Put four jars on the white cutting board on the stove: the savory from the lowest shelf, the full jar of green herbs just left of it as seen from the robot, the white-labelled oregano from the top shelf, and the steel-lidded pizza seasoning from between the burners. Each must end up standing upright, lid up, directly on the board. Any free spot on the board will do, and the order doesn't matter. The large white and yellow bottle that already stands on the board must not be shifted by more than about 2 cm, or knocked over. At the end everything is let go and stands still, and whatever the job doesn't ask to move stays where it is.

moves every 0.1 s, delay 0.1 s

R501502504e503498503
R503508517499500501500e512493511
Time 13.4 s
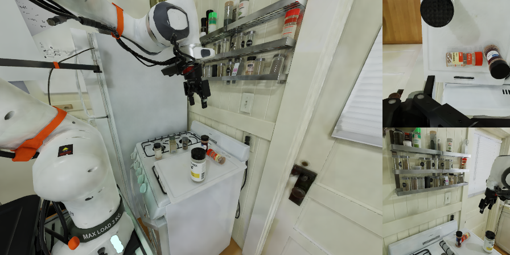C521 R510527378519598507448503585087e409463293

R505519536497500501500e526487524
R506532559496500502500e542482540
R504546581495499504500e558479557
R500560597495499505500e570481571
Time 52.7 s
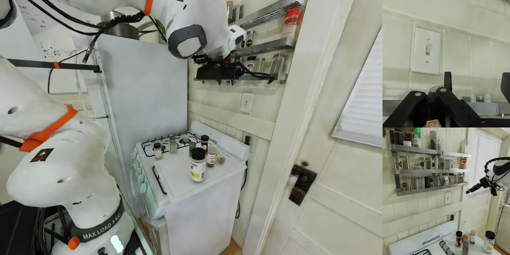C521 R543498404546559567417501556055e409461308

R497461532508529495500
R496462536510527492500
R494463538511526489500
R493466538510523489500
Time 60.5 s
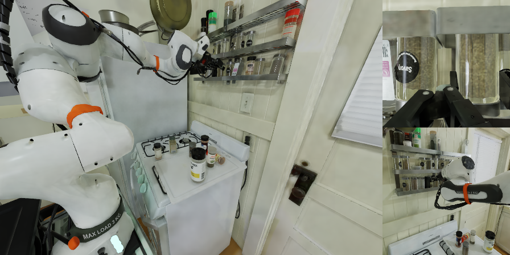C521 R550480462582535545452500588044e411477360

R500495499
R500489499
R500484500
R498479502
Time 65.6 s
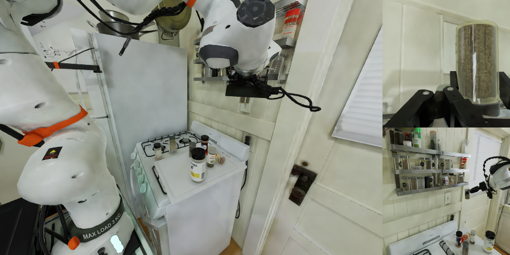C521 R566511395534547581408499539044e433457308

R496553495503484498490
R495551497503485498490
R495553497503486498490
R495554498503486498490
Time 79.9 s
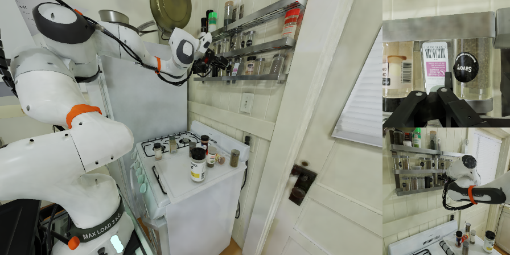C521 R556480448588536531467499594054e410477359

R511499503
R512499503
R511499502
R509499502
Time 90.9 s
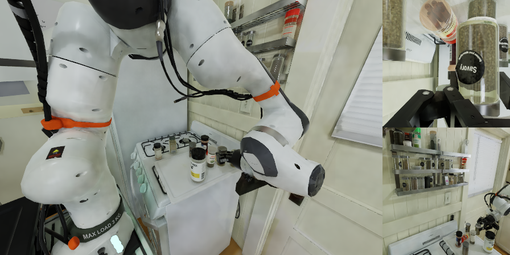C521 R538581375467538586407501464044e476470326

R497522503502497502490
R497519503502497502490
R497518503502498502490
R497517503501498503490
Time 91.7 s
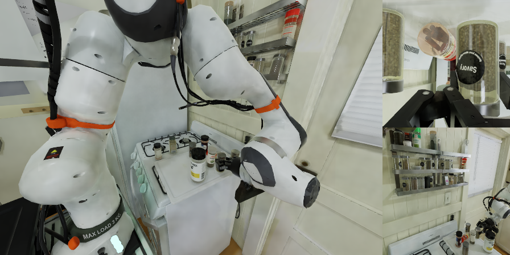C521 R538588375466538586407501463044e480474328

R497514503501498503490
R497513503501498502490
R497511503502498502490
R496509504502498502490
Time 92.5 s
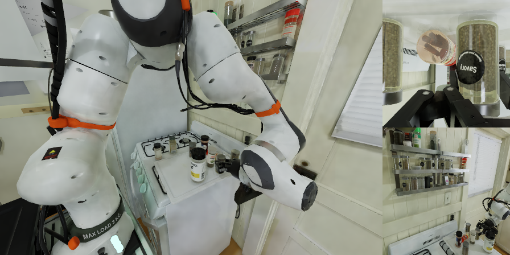C521 R537591375465537586408501462044e483476329

R499503500
hold
hold
hold
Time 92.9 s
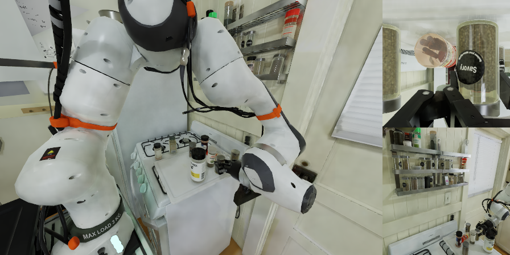C521 R537592376463535586408500461044e484477329

hold
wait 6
R499500499499500500517
R499500499499500500517
R499500499499500500517
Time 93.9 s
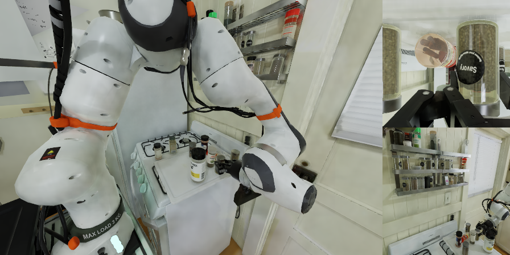C521 R537592376463536586408500461049e484477329

R499500500499500500512
hold
hold
hold
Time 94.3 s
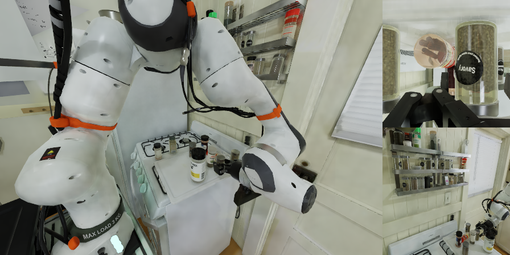C521 R537592375463536586408500461061e484477329

hold
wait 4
R499492499
R499484497
R501469494
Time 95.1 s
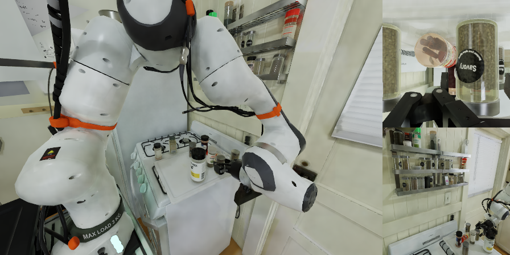C521 R537591375463536586408499461061e483476329

R502456492
R502447490
R501442489
R498456491
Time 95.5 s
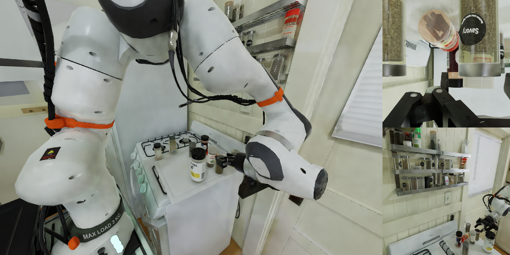C521 R539581374463538585408499460061e478472326

R496473493503501501500
R494488496503500501500
R494497497503500502500
R495500497502499502500
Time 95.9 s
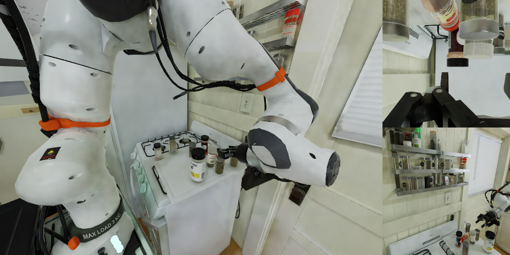C521 R539572373465538585408500461061e472468322

R497500497502499502500
R499499497
R500500497
R501501498
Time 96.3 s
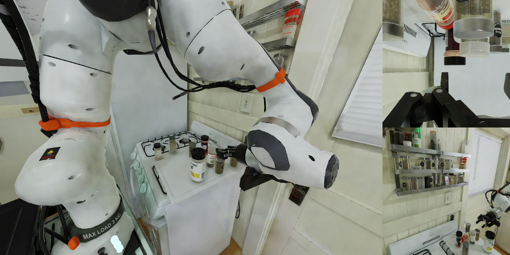C521 R538571372464537586408499461061e473468322

R501502499
R502502500
R502502500
R503501500
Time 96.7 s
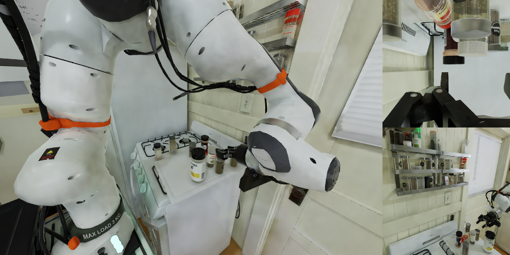C521 R537572372463536586408498461061e473468322

R503500501
R502500500
hold
hold
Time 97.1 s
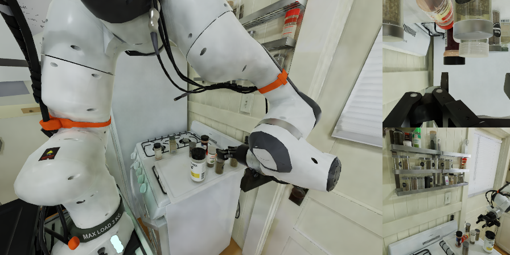C521 R538572372463536586408499461061e473468322

hold
hold
hold
hold
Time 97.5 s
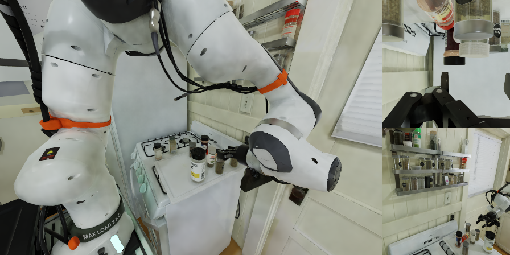C521 R538572372463536586408499461061e474468322

hold
hold
hold
hold
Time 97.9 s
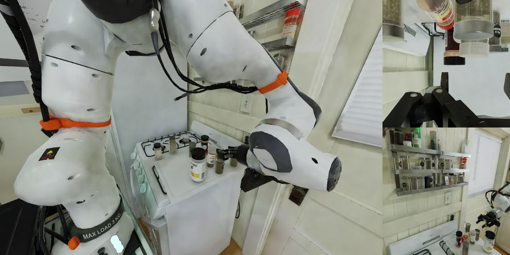C521 R538572372463536586408499461061e474468322

hold
hold
hold
hold
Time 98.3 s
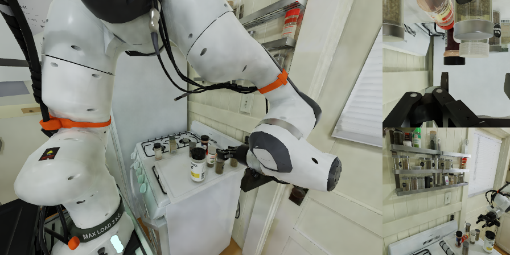C521 R538572372463536586408499461061e474468322

done
